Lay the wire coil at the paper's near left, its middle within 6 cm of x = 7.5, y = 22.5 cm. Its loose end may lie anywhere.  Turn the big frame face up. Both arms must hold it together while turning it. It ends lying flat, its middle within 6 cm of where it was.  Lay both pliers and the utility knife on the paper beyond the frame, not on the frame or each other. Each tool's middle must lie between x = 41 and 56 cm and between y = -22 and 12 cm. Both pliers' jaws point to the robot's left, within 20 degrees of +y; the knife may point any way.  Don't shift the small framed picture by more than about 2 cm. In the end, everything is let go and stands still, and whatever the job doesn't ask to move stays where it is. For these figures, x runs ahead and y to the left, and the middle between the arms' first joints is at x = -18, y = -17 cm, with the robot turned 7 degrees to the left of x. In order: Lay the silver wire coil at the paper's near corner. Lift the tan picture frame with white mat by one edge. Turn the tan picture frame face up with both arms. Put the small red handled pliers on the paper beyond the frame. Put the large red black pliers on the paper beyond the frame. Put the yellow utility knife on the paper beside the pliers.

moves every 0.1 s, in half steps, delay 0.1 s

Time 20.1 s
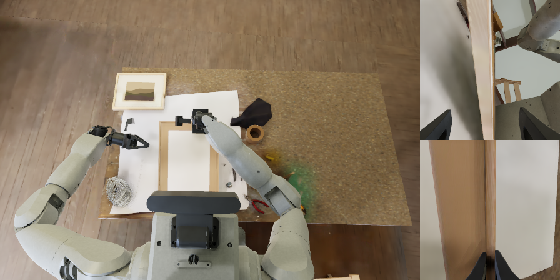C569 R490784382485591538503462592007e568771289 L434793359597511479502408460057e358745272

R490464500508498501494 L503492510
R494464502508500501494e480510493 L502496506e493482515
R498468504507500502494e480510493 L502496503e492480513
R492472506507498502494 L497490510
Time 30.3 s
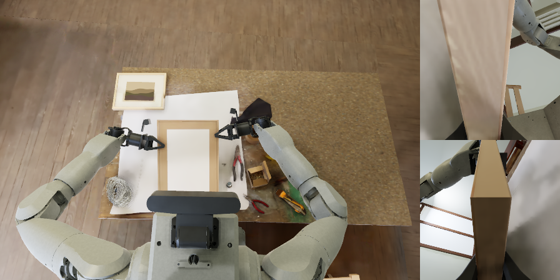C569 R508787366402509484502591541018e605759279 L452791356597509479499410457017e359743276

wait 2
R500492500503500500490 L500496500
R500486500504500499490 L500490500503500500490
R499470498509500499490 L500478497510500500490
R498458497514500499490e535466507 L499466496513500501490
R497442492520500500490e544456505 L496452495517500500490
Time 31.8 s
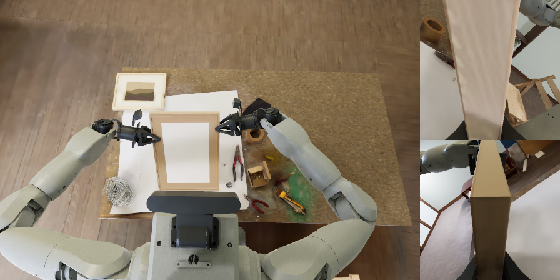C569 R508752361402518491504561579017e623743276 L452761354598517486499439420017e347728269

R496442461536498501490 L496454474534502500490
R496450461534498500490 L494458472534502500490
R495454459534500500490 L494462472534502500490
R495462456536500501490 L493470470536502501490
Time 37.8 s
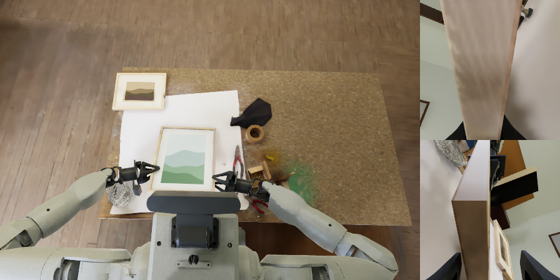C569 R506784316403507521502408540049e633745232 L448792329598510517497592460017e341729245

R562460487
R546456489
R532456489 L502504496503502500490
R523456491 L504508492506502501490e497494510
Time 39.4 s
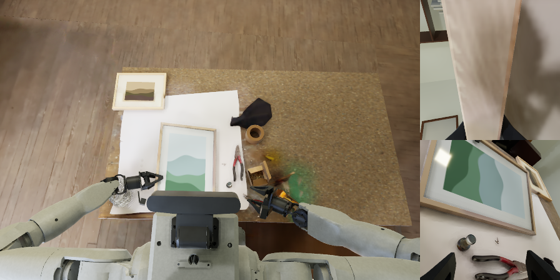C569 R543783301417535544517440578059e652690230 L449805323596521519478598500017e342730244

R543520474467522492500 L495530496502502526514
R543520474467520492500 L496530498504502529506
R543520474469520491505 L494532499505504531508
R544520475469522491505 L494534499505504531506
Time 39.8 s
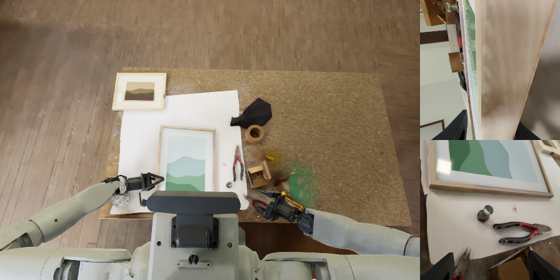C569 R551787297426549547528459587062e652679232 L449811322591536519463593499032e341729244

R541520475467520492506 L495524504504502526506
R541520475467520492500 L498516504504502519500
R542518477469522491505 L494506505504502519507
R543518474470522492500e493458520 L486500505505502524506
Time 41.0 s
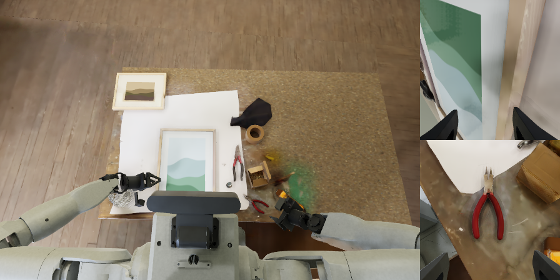C569 R570796287448578536556499583070e650663238 L442810322575564518435576500046e337718245

L468456504503502508500
L472464503503502508500
L478468504503502508500
L484470502503502508500
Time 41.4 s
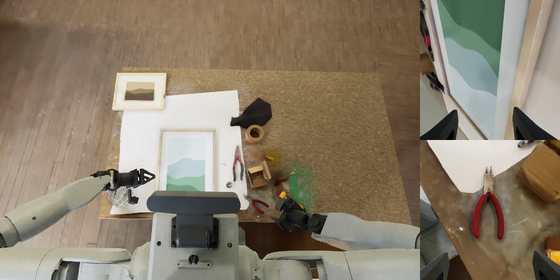C569 R570796286448578536556500583070e650663238 L438800322575564518435576500046e334708245

L482476503503502508500
L484484505503502508500
L485490503503502508500
L487490502503502508500
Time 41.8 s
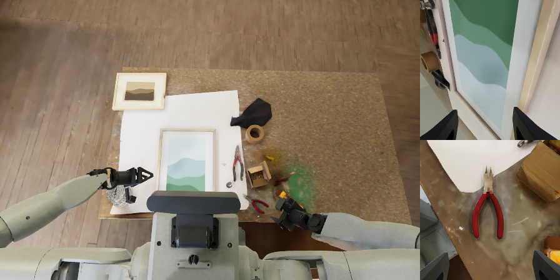C569 R570796286448578536556499583070e650663238 L438794322575564518435576501046e333702245

L487492502503502508500
L487492502505502506500
L487492502504502505500
L488496504502500506500
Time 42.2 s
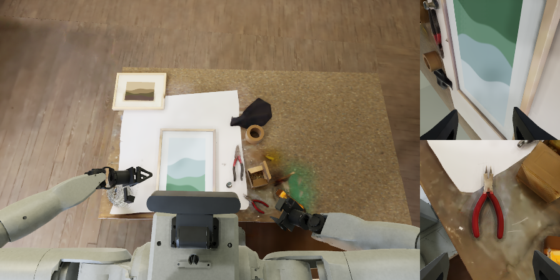C569 R570796286448578536556499583070e650663238 L437791322575563518435576501046e333699245

L489502505503500508500
L491504504503502508500
L490506503503502508500
L489508505503502508500
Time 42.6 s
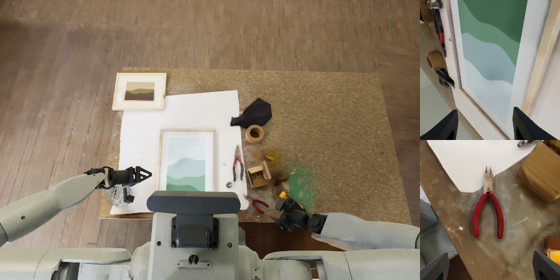C569 R570796286448578536556499583070e650663238 L437789322575563518436577501046e332698245

L491508504503502508500
L492506503
L496502501
hold
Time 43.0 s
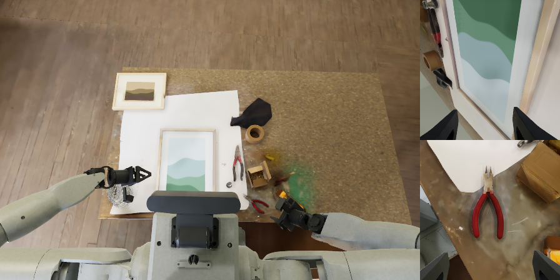C569 R570796286448578536556499583070e650664237 L436790322574565519434575502046e332698245

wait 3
R484522509
R470544517
R452556523
R449556515
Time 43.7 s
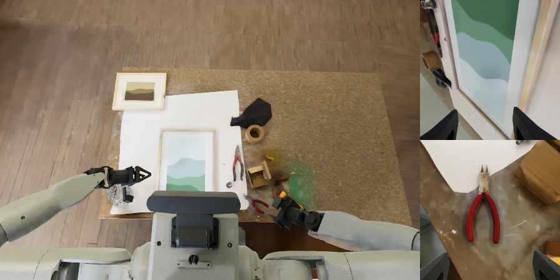C569 R568801289450579536556498583070e651671236 L436790322574565519434575502046e332698245

R464538509
R468538514
R469548515
R465558520
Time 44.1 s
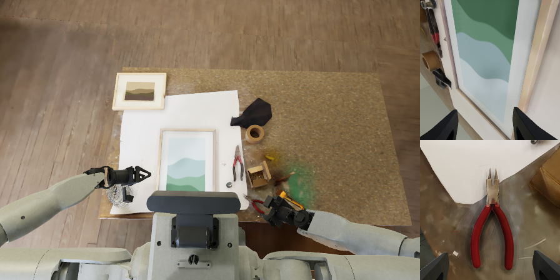C569 R562810291449579535556499583070e652689231 L436790322574565519433575502046e332698245

R467554512
R477542509
R489522505501500502460
R496508505502500499460
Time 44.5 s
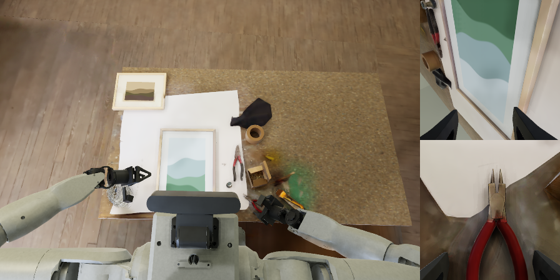C569 R556819293448578535556500583063e650704226 L436790322574565519433575502046e332698245

R499502506502502499460
R502502506502502499460
R502500503502500499460
R502500503502500499460
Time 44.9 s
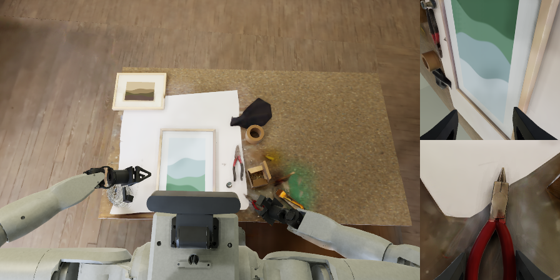C569 R556820293448578535556500583040e650705226 L436790322574565519433575502046e332698245

R502474503
R501446502
R499432498
R500432503
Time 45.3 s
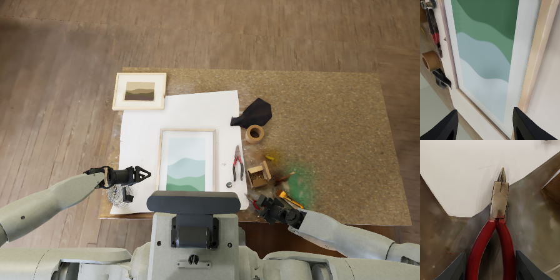C569 R557815293450579535557500582040e651700227 L436790322574565519433575502046e332698245

R500460503
R497484500
R496496501
R494496499
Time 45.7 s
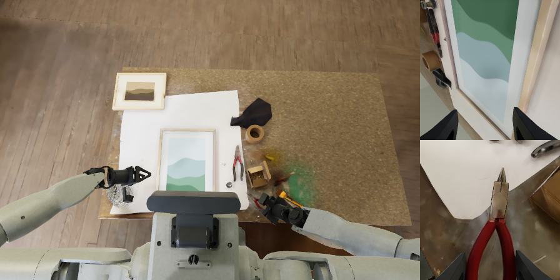C569 R558808293450579535556498583040e652692230 L436790322574565519433575502046e332698245

R494496499
R494496499
R497498500
hold
R483482517
R467466536498496501490
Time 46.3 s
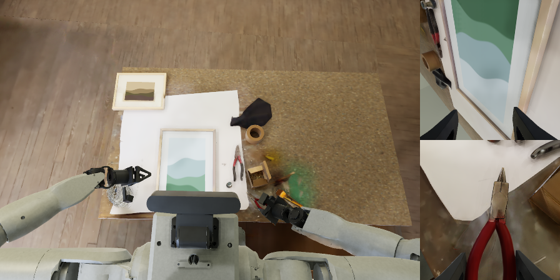C569 R557808293450579535556499583040e652693230 L436790322574565519433575502046e332698245

R443444564502492503490
R433436578504492502490
R434450573502494503490
R439466562502494503490
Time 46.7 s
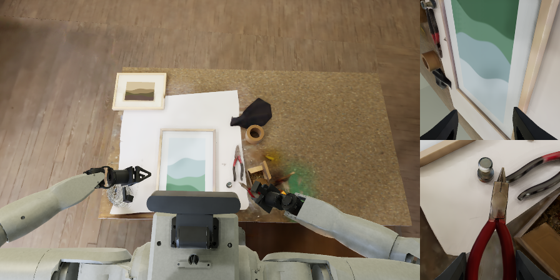C569 R548798305449580532552499585040e651702230 L436790322574565519433575502046e332698245

R445476557502494503490
R463484542
R463488547504496502490
R459494552502494499490
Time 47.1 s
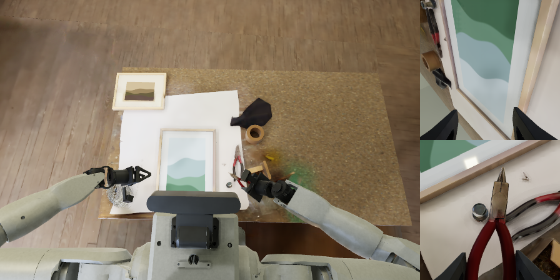C569 R539794314446579530549500587040e646720231 L436790322574565519433575502046e332698245

R447490566501494502490
R455488550502496503490
R458490548502496503490
R458496551501494502490
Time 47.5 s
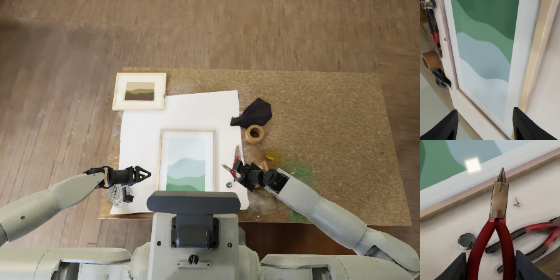C569 R531793324445578528545500589040e639735237 L436790322574565519433575502046e332698245

R453498564502494499490
R458488551504496502490
R458486548504494502490
R457496549501492502490
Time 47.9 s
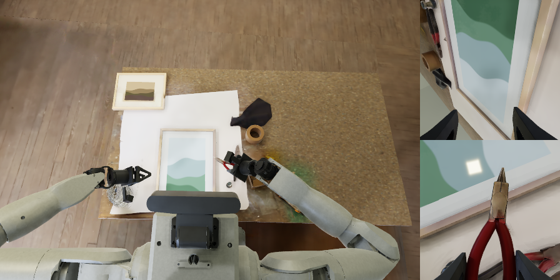C569 R523793333444578526542500591040e632745246 L436790322574565519433575502046e332698245

R456498565502494499490
R461490551e474516559
R458486548504496502490e475508560
R459492552501492502490
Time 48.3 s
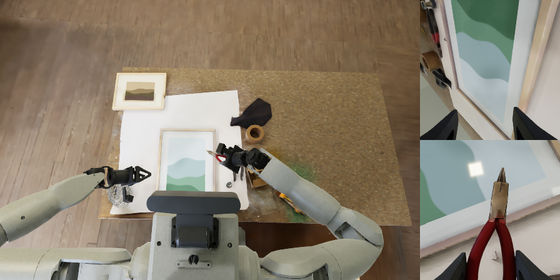C569 R515794341443579524538500592040e626750256 L436790322574565519433575502046e332698245

R457496566502494499490
R459488550
R456488542501494502490
R454496546500492500490
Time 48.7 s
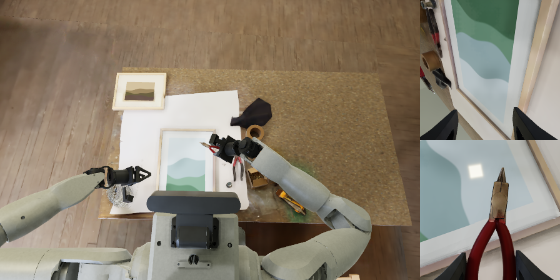C569 R508793351442578522535499594040e620752267 L436790322574565519433575502046e332698245

R453502561502494499490e459500572
R459488550e471494558
R461480551504494502490
R457488556503492500490
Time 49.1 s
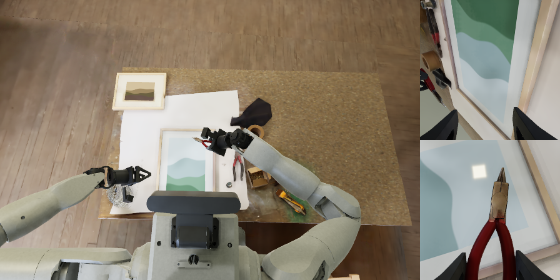C569 R500794360441579519531500595040e613753278 L436790322574565519433575502046e332698245

R453500561500494500490
R457490543
R457494539501494502490
R454504546500492500490e457488556
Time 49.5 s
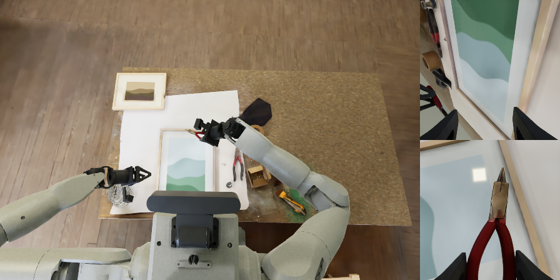C569 R493794369440578517527500596040e605753288 L436790322574565519433575502046e332698245

R453508564502494499490e448484565
R461494548503494500490
R457496543501494502490
R454512546501492502490
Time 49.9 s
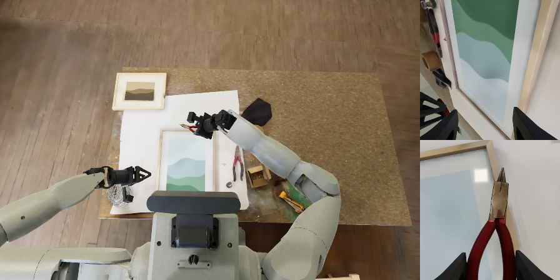C569 R485795378440579514523500597040e597751297 L436790322574565519433575502046e332698245

R454526559502494499490
R460512534
R458508533501494502490
R456518542501492502490
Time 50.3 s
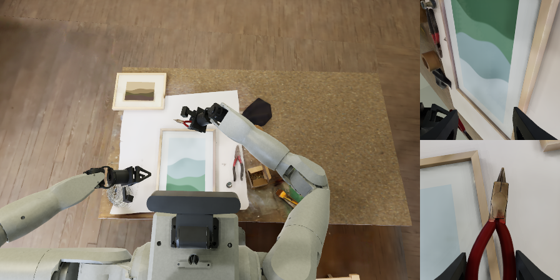C569 R478800386439579512519500598040e587750304 L436790322574565519433575502046e332698245

R458530561502494499490
R462518536
R456514532500494500490
R456522537500492500490
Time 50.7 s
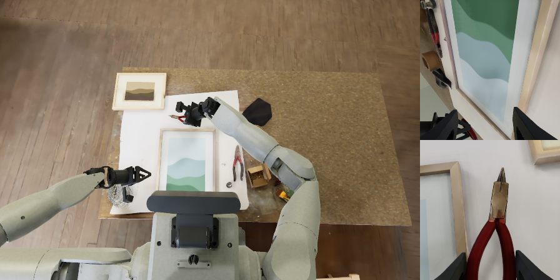C569 R472805395439579509515500599040e577749310 L436790322574565519433575502046e332698245

R458528551502494499490
R464514532
R471516518
R479524513500496500490
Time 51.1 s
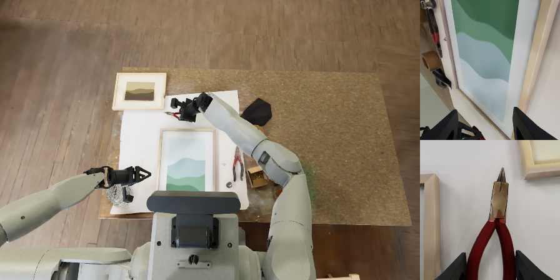C569 R465810402439579508512499599040e566748315 L436790322574565519433575502046e332698245

R489532513
R490526507
R491512504
R491510501
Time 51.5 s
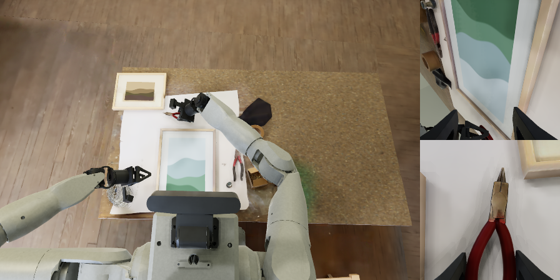C569 R464815405439579507511499599040e560748316 L436790322574565519433575502046e332698245

R494512499
R496514498
R498516497
R499518498
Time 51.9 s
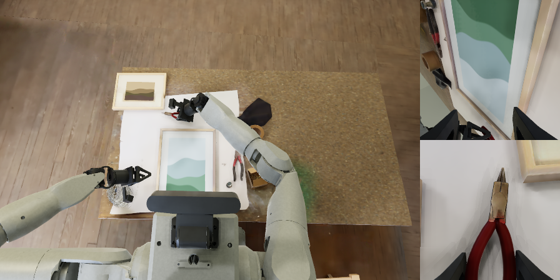C569 R463816405439579507510499599040e559748316 L436790322574565519433575502046e332698245

R495516496
R496510495498498501516
R496504495500498500516
R496502498500500500515
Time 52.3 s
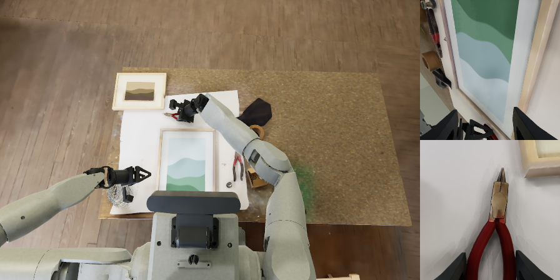C569 R463819405438578507510499599046e558749316 L436790322574565519433575502046e332698245

R499502498500500500505
hold
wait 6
R500476500
R500452500
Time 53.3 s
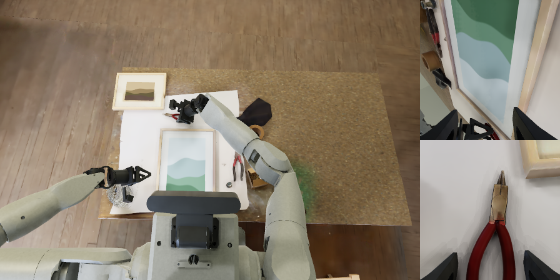C569 R463818405438578507510499600055e558749316 L436790322574565519433575502047e332698245

R513436488502492496500
R534426482507486492500
R564426476515478487500
R578430465517472483500
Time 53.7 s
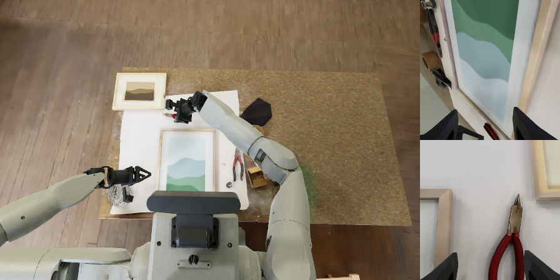C569 R462806400440580504501496600055e565745317 L436790322574565519433575502047e332698245

R581440455516470481500
R577444459517472483500e584460493
R572460460517470483500e573468488
R567480456515470484500
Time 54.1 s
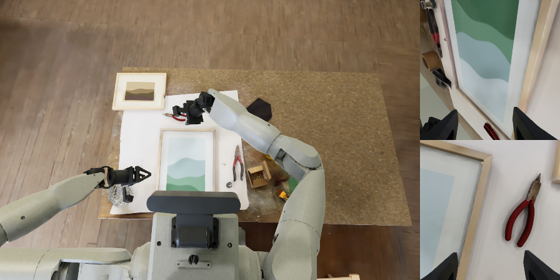C569 R476794391450587502478486597055e582737317 L436790322574565519433575502047e332698245

R543492474509482489500
R546498471509482489500
R557498466514476485500
R557494449515468484500
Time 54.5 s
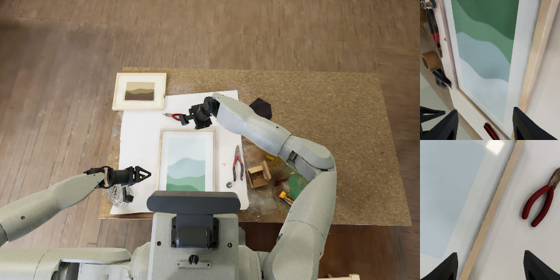C569 R484794383459591501461481590055e592732315 L436790322574565519433575502047e332698245

R569494459517470483500
R570494461517470483500
R568496458514470482500
R566494454514470482500e553482471
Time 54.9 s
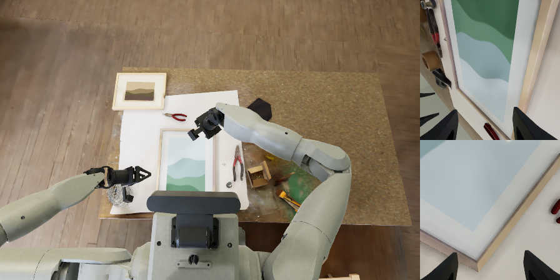C569 R496794373470595504439478576055e602727312 L436790322574565519433575502047e332698245

R564494456515468484500e552486467
R565498453515470484500
R568504450514470482500
R567504449514470482500
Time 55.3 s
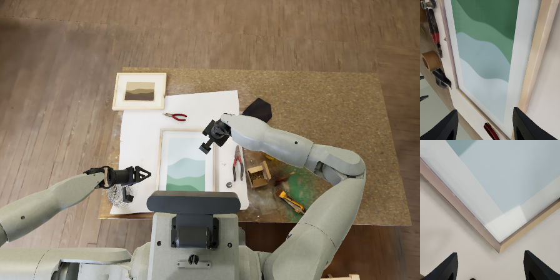C569 R507793364480598509420479557055e611723306 L436790322574565519433575502047e332698245

R564498456515470484500e547500453
R563498457515470484500e547510446
R562510450513472483500
R567520439510470480500
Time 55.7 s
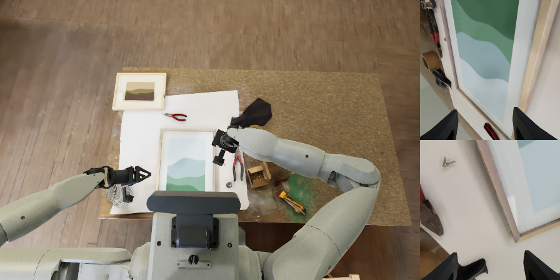C569 R518792356489598519408483535055e620721298 L436790322574565519433575502047e332698245

R559510449513472483500
R542500472510484490500e531514450
R535498480507488492500e525522452
R534506475506486491500
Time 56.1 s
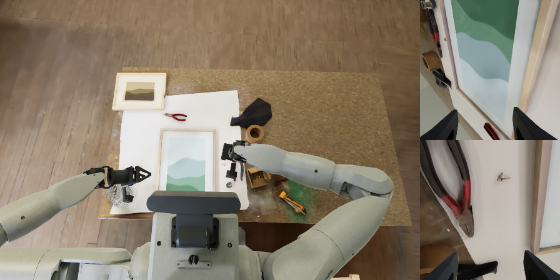C569 R527794348496597525402491517055e627721290 L436790322574565519433575502047e332698245

R533518461503486490500
R529510472502490493500
R521500487504492495500e515510469
R516498491505494496500e510514473
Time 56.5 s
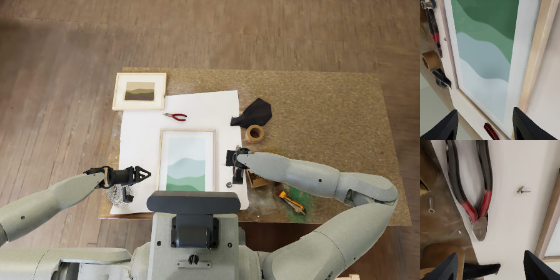C569 R531795343499596528400496508055e630722284 L436790322574565519433575502047e332698245

R515508484500496497500
R519514476498494497500
R518504487502494496500
R517500490504494495500
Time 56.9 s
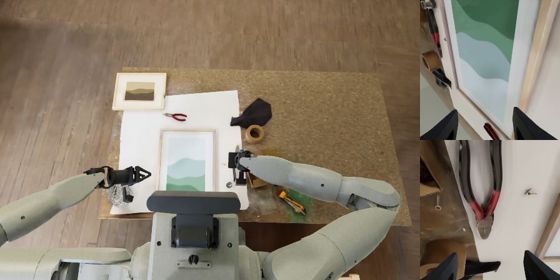C569 R534796341499595530400498503055e632724281 L436790322574565519433575502047e332698245

R511502492e507508482
R509502496e502510486
R506506495
R505506494
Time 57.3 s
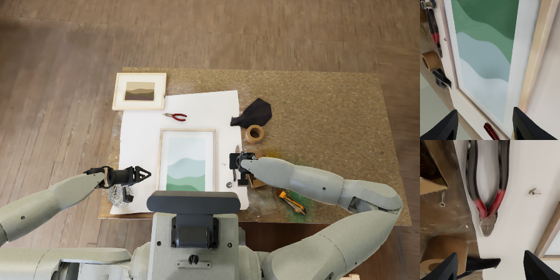C569 R535795340500595532400499501055e633724278 L436790322574565519433575502047e332698245

R506502498
R507500500
R504500499
hold
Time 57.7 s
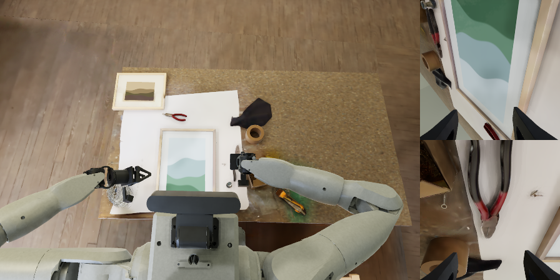C569 R535796340500595532400500501055e633724278 L436790322574565519433575502047e332698245

hold
hold
R500522517
R502542533503500500500
R503558545503500500495
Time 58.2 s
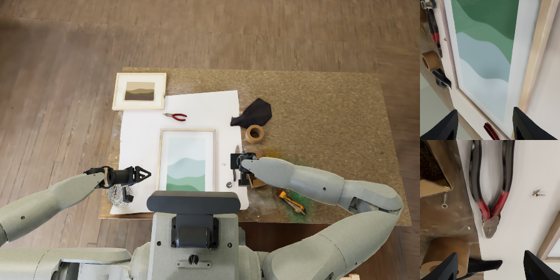C569 R536797342500595532400500501055e633725278 L436790322574565519433575502047e332698245

R495564541503500500495
R492560540
R493560535
R494560532e475540503
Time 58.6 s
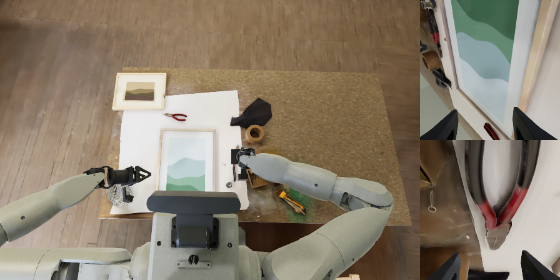C569 R537809351501594534400500502050e629729281 L436790322574565519433575502047e332698245

R496554518e480538497
R494552502
R495532494498500501460
R494508502501500502460
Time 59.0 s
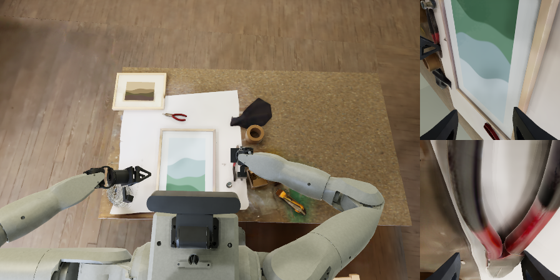C569 R537819354501594534400500502043e626734281 L436790322574565519433575502047e332698245

R497502500502500499464
R498500501502500499472
R500500503502500499472
R498498504500500500472
